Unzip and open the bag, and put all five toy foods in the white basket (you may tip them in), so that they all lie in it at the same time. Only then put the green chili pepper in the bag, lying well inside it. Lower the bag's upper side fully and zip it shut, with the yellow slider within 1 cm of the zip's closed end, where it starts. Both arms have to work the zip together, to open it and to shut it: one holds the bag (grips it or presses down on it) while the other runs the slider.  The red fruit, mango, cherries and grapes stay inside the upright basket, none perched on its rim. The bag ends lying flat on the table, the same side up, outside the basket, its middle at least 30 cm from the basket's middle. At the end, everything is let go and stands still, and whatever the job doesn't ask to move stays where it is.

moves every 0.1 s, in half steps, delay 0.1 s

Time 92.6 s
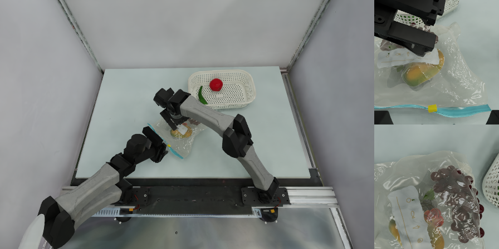C560 R487712379493591541577478560073 L468718348560554559571497430038

R430470527525490521500 L488504513506516499500
R448484523519496521500 L488508511504516499500
R467496517512500516500 L488510511504516501500
R481496514507502513500 L495506507504514499500
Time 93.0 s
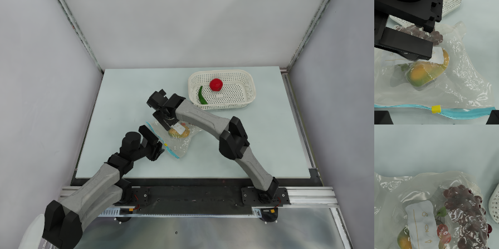C560 R480712381488587548574476563072 L465719350561553558570498429038

R481502514505502513500 L504502501504512499500
R480510512505502513500 L508498498504510499500
R484518512505504513500 L506496501502508500500
R488522509502504512500 L506496501502506498500
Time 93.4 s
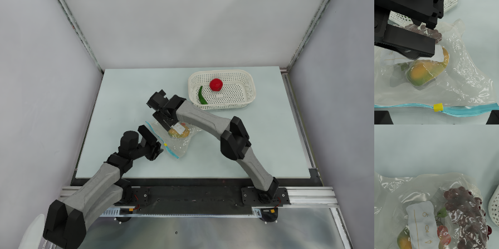C560 R480712381486586550574476563072 L464720351564553556567499426038

R487526507502504510500 L506496501
R491530506500504508500 L505494503
R493536504499504506500
R495540503497504505500
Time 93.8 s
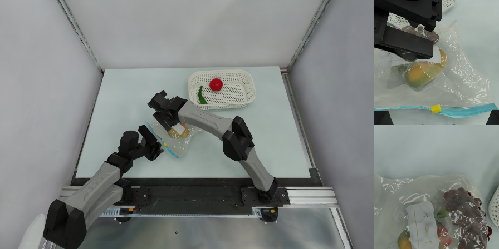C560 R480712381484584551574476563072 L465720351565552555566498424038

R496542503496504503500 L500496502
R495540503496504503500
R496542503496504501500
R495540503494504501500
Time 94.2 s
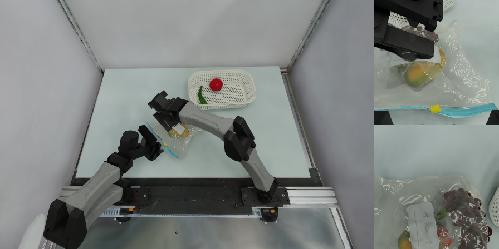C560 R480712381482584552575477562072 L465720351565552555565498424038

R495540503494504501500
R495540503494504501500
R495540503494504501500
R495540503494504501500
R495540503494504501500
R495540503494504501500
R495540503494504501500
R495540503494504501500
R495540503494504501500
R496540503494504501500
R500500500500500500500 L500500500
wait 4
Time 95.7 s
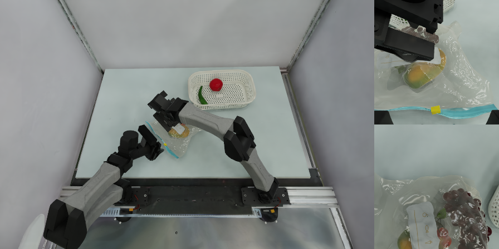C560 R480712381483583553575476562072 L465719351566552555565498424038

R500506500
R502512498
R505516497
R507522494
R509526494
R511530492
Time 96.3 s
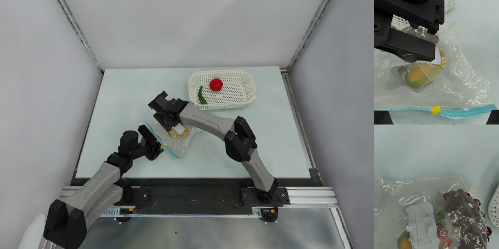C560 R480712381481582554575476562072 L465719351566552555565498424038

R511530492
R509530494495500497500
R509530494493500495500
R509530494493500495500
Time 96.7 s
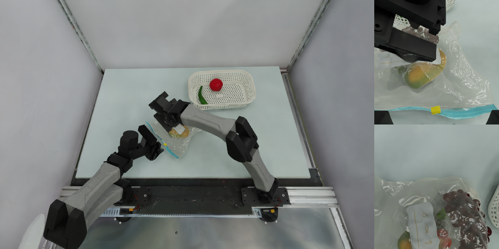C560 R480712381480581555575477562072 L465719351566552555565498424038

R509530494493500495500
R509530494493500495500
R509530494493500495500
R509530494493500495500
R509530494493500495500
R509530494493500495500
R509530494493500495500
R509530494493500495500
R509530494493500495500
R509530494493500495500 L503512505498498500493
R509530494493500495500 L504522509498496500493
R509530494493500495500 L502530508496494501500
R509530494493500495500 L500526498494496501500
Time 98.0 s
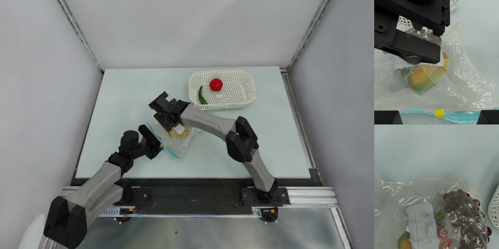C560 R480712381481581555575476562072 L465721353564550558567500426031

R509530494493500495500 L501516496494498501500
R509530494493500495500 L509506502
R509530494493500495500 L515504505
R509530494493500495500 L515504505
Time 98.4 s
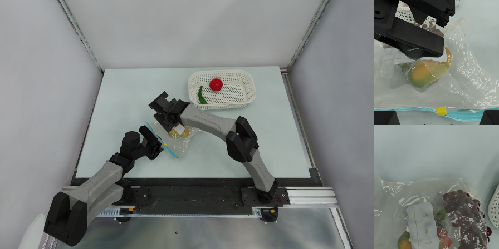C560 R480712381481581555575476562072 L465723353563552557567500426031

R509530494493500495500 L514500509
R509530494493500495500 L515496513
R509530494493500495500 L517494513
R509530494493500495500 L515488511
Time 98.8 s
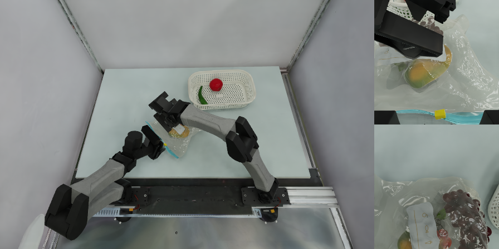C560 R480712381481581555575476562072 L466725354563553557567499426031

R509530494493500495500 L512484510
R509530494493500495500 L513482512502500498493
R509530494493500495500 L513482512502500498493
R509530494493500495500 L513482514502500498487
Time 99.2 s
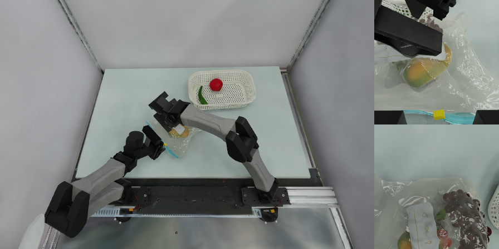C560 R480712381481581555575476561072 L466726353563554556567499426022

R509530494493500495500 L513478516503500495488
R509530494493500495500 L511480514503500495491
R509530494493500495500 L510482510502500498495
R509530494493500495500 L510484510502500498495
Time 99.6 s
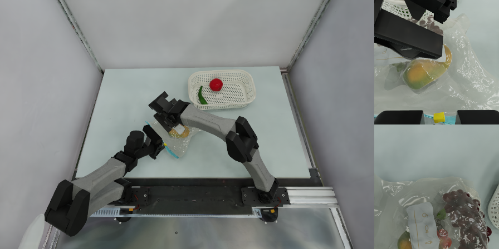C560 R480712381481581555575476561072 L467726354563554557568498426000

R509530494493500495500 L510482510
R509530494493500495500 L508486509
R509530494493500495500 L508486507
R509530494493500495500 L508486507
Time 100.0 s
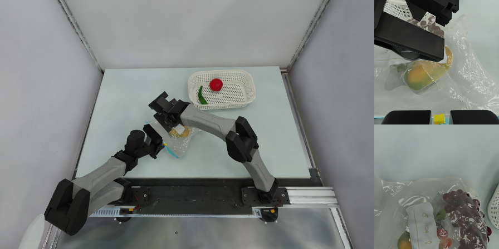C560 R480712381481581555575476561072 L467725355562554557568498427000

R509530494493500495500 L507486505
R509530492493500495500 L505486505
R509530492493500495500 L505488505
R509530494493500495500 L505488505
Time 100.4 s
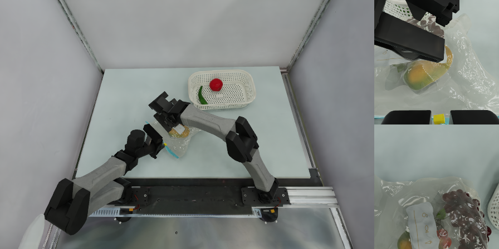C560 R480712381481581555575476561072 L467725355562554557568498427000

R509530494493500495500 L505488505
R509530492493500495500 L505488505
R509530494493500495500 L505488505
R509530492491500496500 L505488505
R509530492491500496500 L505490503
R507530492491500498500 L503492504
R505530493491500498500 L503492504
R507530492491500498500 L503492504
R507530492491500498500 L503492504
R507530494491500498500 L503494504
R509530492491500496500 L502494502
R509530492491500496500 L502494502
R507530492491500498500 L503494504
R505530495491500498500 L503494504
R507530492491500498500 L502494502
R507530492491500498500 L502496502
R507530492491500498500 L500496502
R507530492491500496500 L500496502
R509530492491500496500 L500496502
R505530495491500498500 L500496502
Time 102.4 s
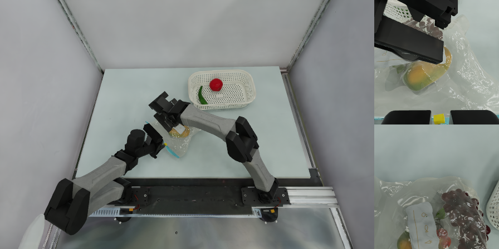C560 R480712381481581556575475561072 L468725355563554556568498427000

R505530493491500498500 L495494497502500500514
R505530493491500498500 L488492490502500500509
R505530493491500498500 L487488488502500500526
R505530493491500498500 L487488488500502500514
R503530493491498498500 L477534478488498509510
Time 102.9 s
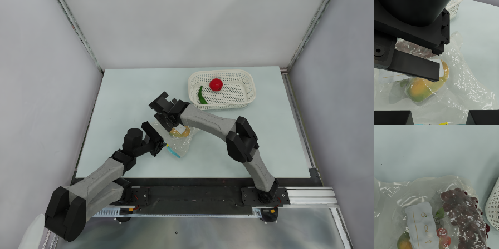C560 R481712381482581556575475561072 L470711358569541560565502424030

R503530493491498498500 L468586464473494516500
R503530493491498498500 L467602460469494519500
R504530491491498498500 L465600462471492518500
R504530491491498498500 L471600467471492518500
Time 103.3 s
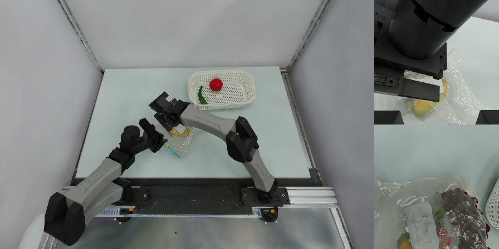C560 R481712381482581556575475561072 L471709358570539560565502424027

R504530491491498498500 L474600473472492520500
R505530493491498498500 L474596475473492518500
R504530491491498498500 L477586480477490517500
R504530491491498498500 L482578483481492514500
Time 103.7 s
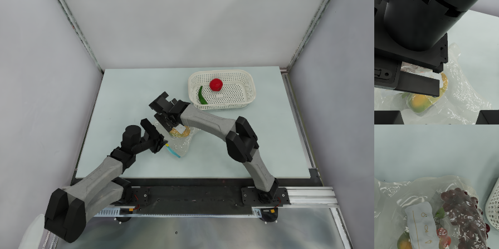C560 R481712381482581556575475561072 L471712358569543559565500424027

R504530491491498498500 L480576482481492514500
R504530491491498498500 L479574478479492515500
R504530491491498498500 L477572476481492514500
R505530493491498498500 L479570476481492514493
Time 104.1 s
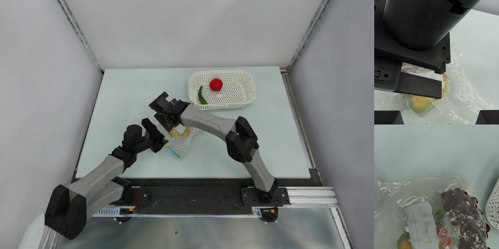C560 R481712381482581556575475561072 L471713359568544558565500424027

R504530491491498498500 L479568478481492514493
R504530491491498498500 L479568478481492514489
R504530491491498498500 L481562479482492512493
R505530493491498498500 L483552479486494509491
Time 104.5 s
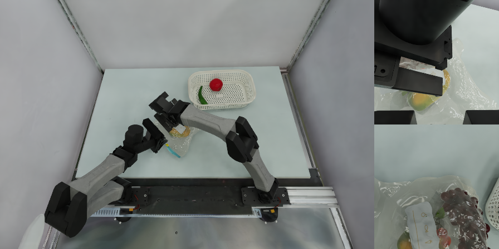C560 R481712381482581556575475561072 L470716358566547558566500425011

R505530493491498498500 L488538482489496506495
R504530491491498498500 L491526486493498504500
R504530491491498498500 L493526485493500504500
R505530493491498498500 L495520487493500504500
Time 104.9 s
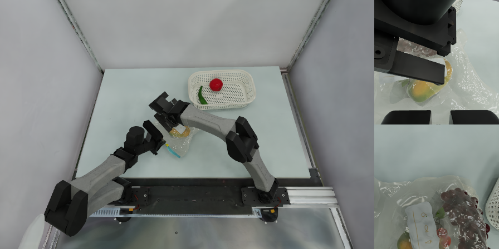C560 R481712381482581556575475561072 L469719357564550558567500426000

R505530493491498498500 L496520489495500503500
R504530491491498498500 L496520489495500503500
R504530491491498498500 L496518489494500501500
R504530491491498498500 L496518489494500501500
R505530493491498498500 L498516490494500501500
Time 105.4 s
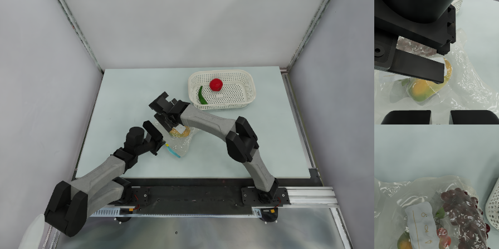C560 R481712381482581556575475561072 L469719357564550558567500426000

R505530493491498498500 L496516493495500503500
R505530493491500498500 L496516493495500503500
R505530493491498498500 L496514493495500503500
R505530493491500498500 L499512494
R505530493491500498500 L499512494
R505530493491500498500 L499510494
R505530493491500498500 L499508494
R505530493491498498500 L499508494
R505530493491500498500 L499508494
R505530493491500498500 L499508494
R505530493491500498500 L499508494
R505530493491500498500 L499508494
R505530493491500498500 L499508494
R505530493491498498500 L499508494
R505530493491500498500 L499510494
R505530493491500498500 L491508488
R505530493491498498500 L486506482
R505530493491500498500 L486506481
R507530492491500498500 L487506484498498500508
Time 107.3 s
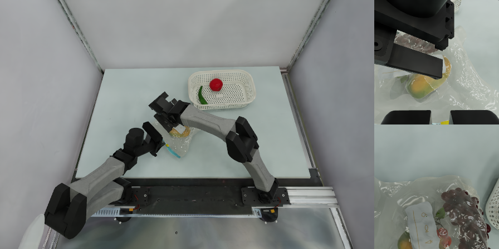C560 R481712381482581556575474561072 L467725352562557554568496426000

R505530493489498498500 L501472506511496496508
R505530493489498498500 L513450522519492492522
R505530493489498498500 L517456523517488492515
R505530493489498498500 L519466521515486493507
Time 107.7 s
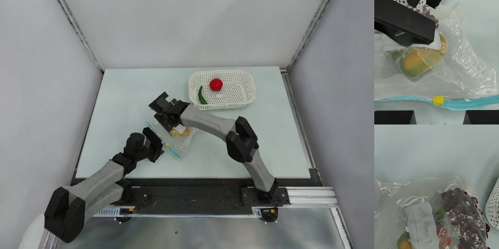C560 R481712381482581556575474561072 L466727349561558554569496427025

R505530493489498498500 L514462526517488492500
R503530493489498498500 L511456532516490490500
R503530493490498500500 L509452535516492490500
R503528493490498500500 L513450532518496490500
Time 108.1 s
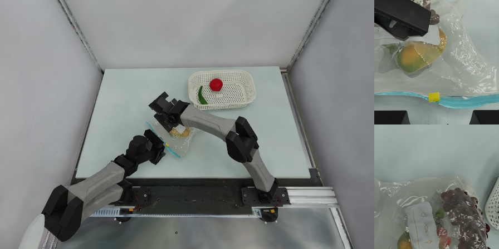C560 R481712381482581556575474561072 L467728348558559556572496430021

R505530493489498498500 L514450530518498490500
R505530493489498498500 L514450530518498490500
R505530493489498498500 L513458524515500493500
R505530493489498498500 L510466518509500494500
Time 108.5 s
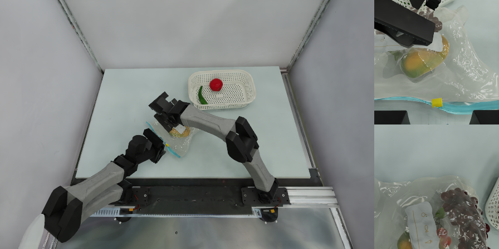C560 R481712381482581556575474561072 L467726350558556559572497431021

R503530493489498498500 L510470516507500496500
R503530493490498500500 L509472514507500496500
R503528493490498500500 L506482509
R505530493489498498500 L503494504
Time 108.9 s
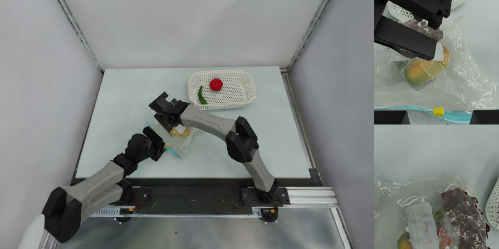C560 R481712381482581556575474561072 L468723352559553561572498431021

R505530493489498498500
R505530493489498498500
R505530493489498498500
R503528493489498498500
R503530493489498498500 L503496504
R503528493492498500500 L508494507
R503528493492500500500 L510496510
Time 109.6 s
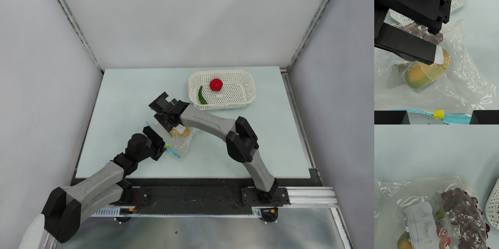C560 R481712381482581556575474561072 L469722353560552561572499431021

R505530493489498498500 L510502508
R505530493489498498500 L508506507
R505530493489500498500 L508506507
R505530493489498498500 L505506505
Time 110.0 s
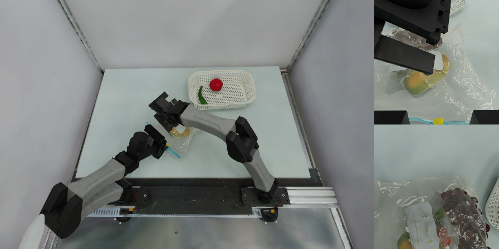C560 R481712381482581557575474560072 L471721354560552561572499430021

R503530493490498500500 L501506504
R503530493490498500500 L496506503
R504530491489498498500 L496506503
R504530491489498498500 L496506503
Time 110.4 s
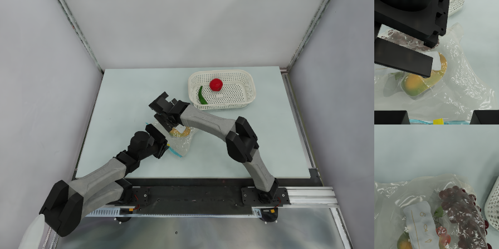C560 R481712381483580557575474560072 L471721354560552561572498430021

R504530491489498498500 L496506503
R502530491489498498500 L496506503
R502530491490498500500 L495506503
R502528491490498500500 L495506503
R504530491489498498500 L495506503
R504530491489498498500 L495506503
R502530491489498498500 L495506503
R502530491490498500500 L495506503
R502530491490498500500 L496506503498498502494
R504530491489498498500 L496506503498498502494
R504530491489498498500 L498506502498498502490
R502530491487498499500 L498506500
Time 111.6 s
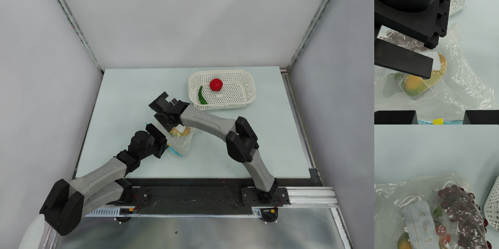C560 R481712381483580557576474560072 L472721354560552561572498430013

R502530491488498501500 L498506500500498502495
R500530492490498500500 L498506500500498502495
R500530492490498500500 L498506500
R502530489487498499500 L498506500
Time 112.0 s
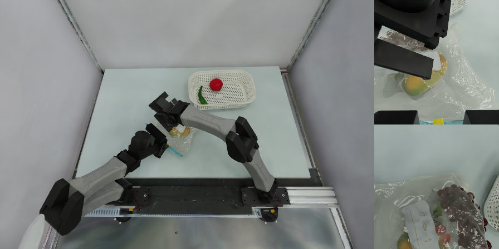C560 R481712381483580557576474560072 L472721354560552561572498431011

R504530489487498499500 L498506500
R500530492488498501500 L498506500
R500530492488498501500 L498506500
R500530492488498501500 L498506500
R500530492488498501500 L498506498
R500530492488498501500 L498506498
R500530490488498501500 L498506498
R500530490488498501500 L498506498
R500530492488498501500 L498506498
R500530492488498501500 L496506499
R500530490488498501500 L496506499
R500528490488498501500 L496506499
R500530490488498501500 L498506498
R500530490488498501500 L498506498
R500530490488498501500 L492506502
R500530490488498501500 L489506504
R500530490488498501500 L484506510
R500530490488498501500 L481506514
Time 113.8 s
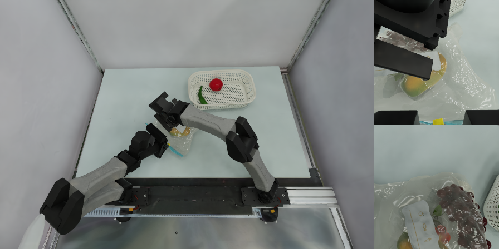C560 R481712381483580557576473560072 L472721355560552561572498430011

R500530490488498501500 L474506520
R500530490488498501500 L468506523
R500530490488498501500 L463504528501496506490
R498530488488496501500 L458506531502492508490
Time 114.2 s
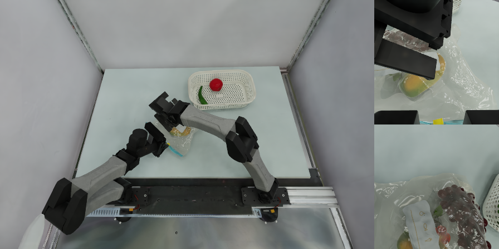C560 R481712382483580558576473559072 L471721355565551557569494428011

R498530488488496501500 L456504536504490509490
R498530488486496501500 L454504536504488511490
R498530488486496501500 L453504537504486511490
R498528488486496503500 L453504537506484511490
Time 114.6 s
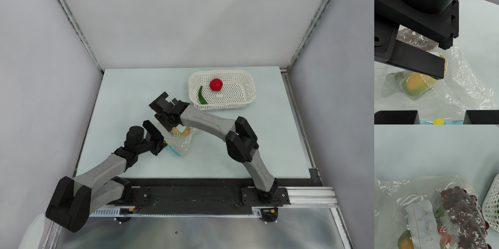C560 R481712382484580558576473559072 L470721357568550554566492425011

R498528488486496503500 L451504537507482513490
R498528488486496501500 L451504537505482513490
R498528488486496501500 L463504526504488511490
R498528488488496501500 L474504514502492508490
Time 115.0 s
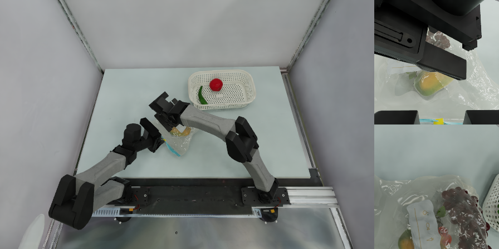C560 R481712382484580558576473559072 L466721361564551558570495428011

R498528488488496501500 L479504506501494506490
R498528488488496501500 L481504506501494506490
R498528488488496501500 L481504506501494506490
R498528488488496501500 L483504506501494506490
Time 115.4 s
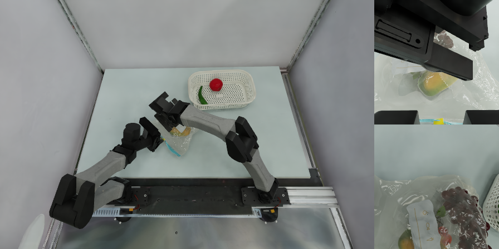C560 R481712382483580558576473559072 L465721362563551559570496429011

R499528488488496501500 L484504503499496506490
R500528490488498501500 L488504502
R500528490488498501500 L492504500
R502528491490498500500 L496504499
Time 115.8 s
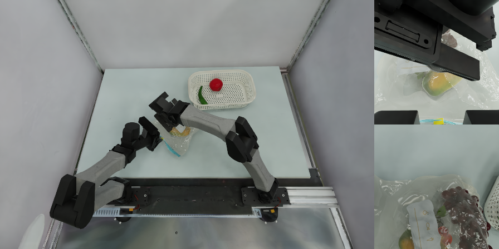C560 R481712381483580557576474560072 L463721363561551560571498430011

R502528491490498500500 L497504496
R502528491490498500500 L499504496
R504528491489498498500 L499504496
R504528491489498498500 L499504496
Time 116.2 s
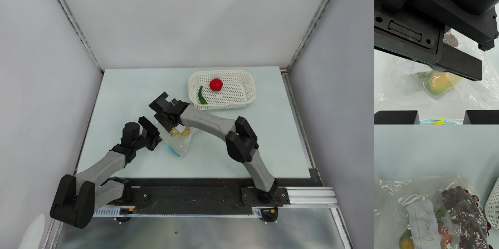C560 R481712381482581557576474560072 L463721363560552561572498430011

R504528491489498498500 L499504496
R502526491490498500500 L499502496
R502528491490498500500 L499502496
R502528491490498500500
R504528491489498498500
R506528491489498498500
R505526493489498498500
R505528493491498498500 L498504500
R503526493491498498500 L495504505
R505526493491498498500 L488504513
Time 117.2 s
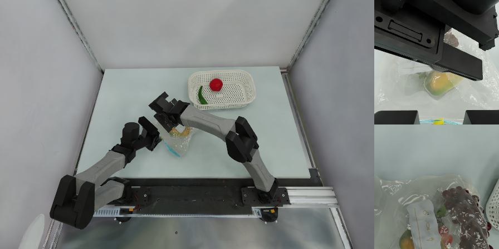C560 R480712381482581556575475561072 L462721363560552561572499431011

R505526495491500498500 L484502520
R507528494491500498500 L481502525
R507526494491500498500 L481502525
R507526494491500498500 L483502524
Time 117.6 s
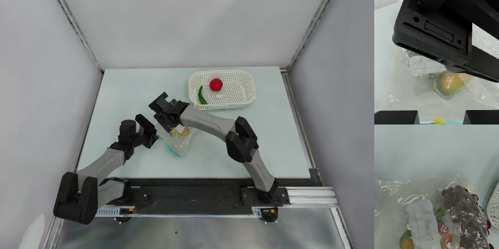C560 R480712381481581556575475561072 L458721367558552562574499432011

R507526496491500498500 L485502524500506498490
R507526496491500498500 L485502524499506496490
R507526496491498498500 L487502523499508496490
R507526496491498498500 L487502525499508496490
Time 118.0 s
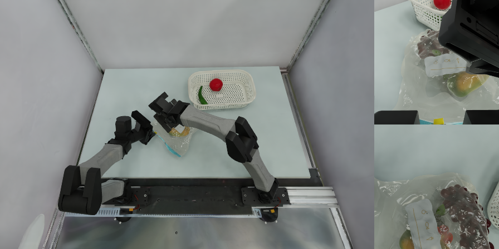C560 R480712381481581556576476561072 L453721372557553563574498433011

R507526496491498498500 L489502525500508498490
R507526496491498498500 L489502525500508498490
R509526496491498496500 L489502525501508496490
R509526494491498496500 L487502527501508496490
